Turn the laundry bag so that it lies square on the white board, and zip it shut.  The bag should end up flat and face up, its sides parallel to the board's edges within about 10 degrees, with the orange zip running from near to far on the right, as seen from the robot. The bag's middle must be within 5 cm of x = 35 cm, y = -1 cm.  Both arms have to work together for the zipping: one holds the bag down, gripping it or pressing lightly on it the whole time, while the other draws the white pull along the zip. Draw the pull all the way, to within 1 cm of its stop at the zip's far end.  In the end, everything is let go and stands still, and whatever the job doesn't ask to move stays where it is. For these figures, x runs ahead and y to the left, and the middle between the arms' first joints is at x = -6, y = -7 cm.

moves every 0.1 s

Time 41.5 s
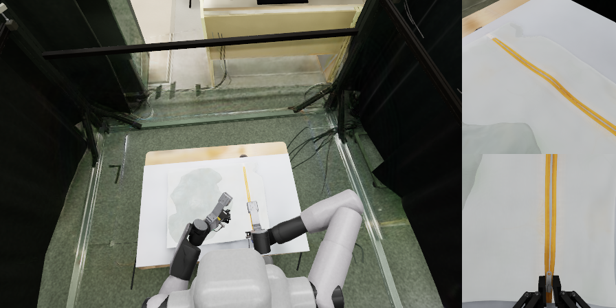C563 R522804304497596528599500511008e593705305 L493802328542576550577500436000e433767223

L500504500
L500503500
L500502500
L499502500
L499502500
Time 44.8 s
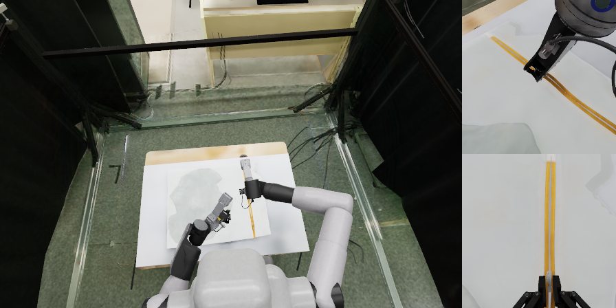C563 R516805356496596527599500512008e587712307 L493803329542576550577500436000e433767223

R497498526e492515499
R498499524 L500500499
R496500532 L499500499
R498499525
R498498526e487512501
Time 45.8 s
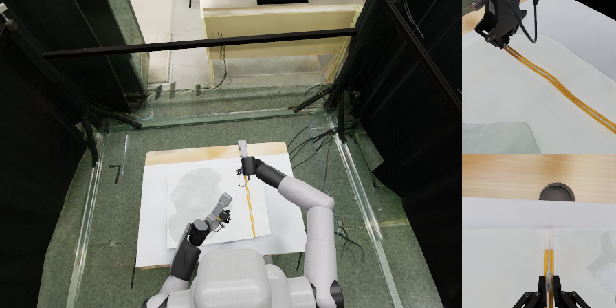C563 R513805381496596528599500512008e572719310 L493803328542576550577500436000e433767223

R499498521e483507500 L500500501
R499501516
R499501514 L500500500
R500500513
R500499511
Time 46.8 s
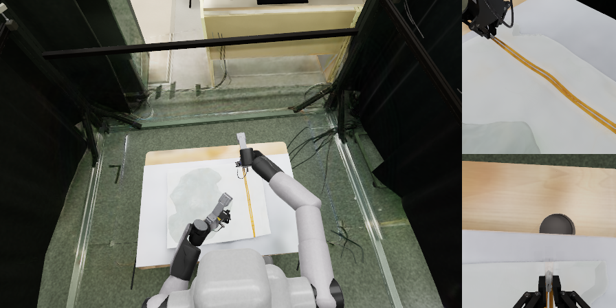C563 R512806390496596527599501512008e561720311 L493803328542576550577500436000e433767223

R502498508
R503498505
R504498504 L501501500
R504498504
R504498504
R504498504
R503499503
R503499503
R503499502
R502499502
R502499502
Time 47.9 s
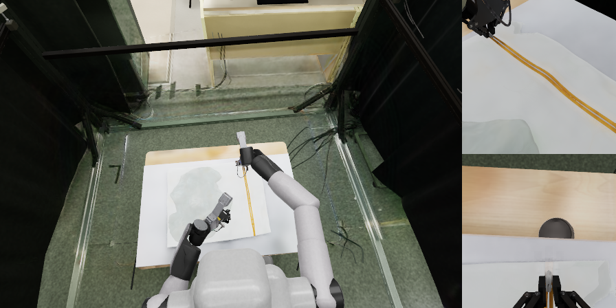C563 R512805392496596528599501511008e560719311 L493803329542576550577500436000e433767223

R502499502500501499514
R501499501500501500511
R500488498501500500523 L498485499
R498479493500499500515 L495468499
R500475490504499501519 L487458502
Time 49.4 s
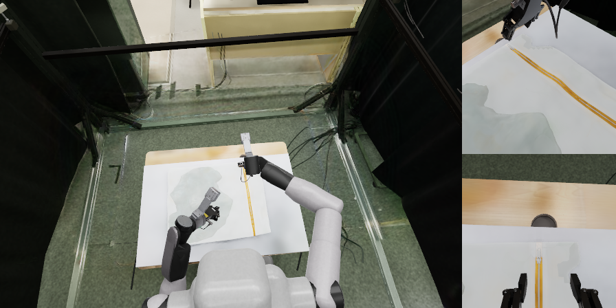C563 R516790385496590543599499510052e580718308 L481783327542576549577499436000e438769225

R499502498 L500497501
hold
hold
hold
hold
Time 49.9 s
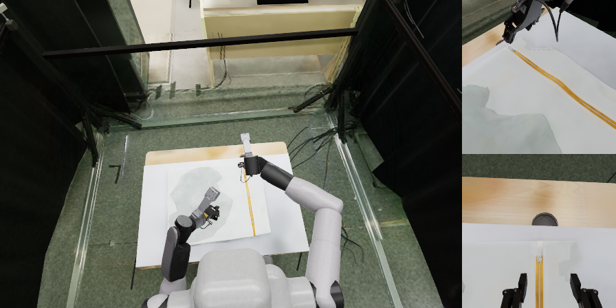C563 R516790385496591542599499510052e580719308 L481782327542576550577500436000e438769225

hold
hold
hold
hold
hold
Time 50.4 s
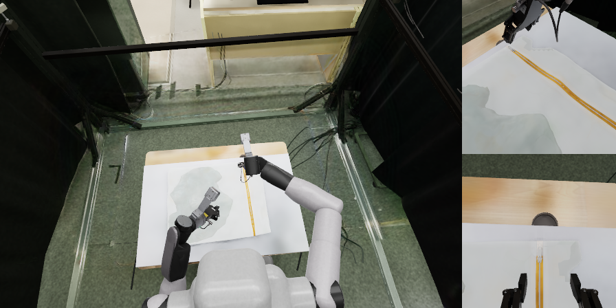C563 R516790385496591542599499510052e580719308 L481782327542576550577500436000e438769225

hold
hold
hold
hold
hold
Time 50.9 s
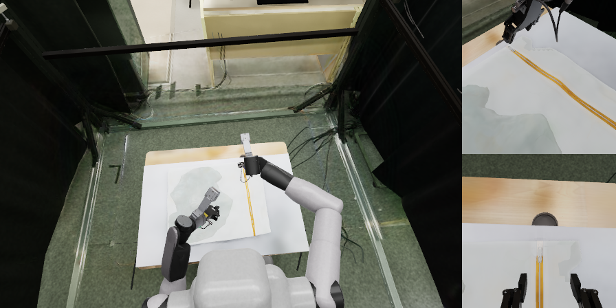C563 R516790385496591542599499510052e580719308 L481782327542576550577500436000e438769225

done
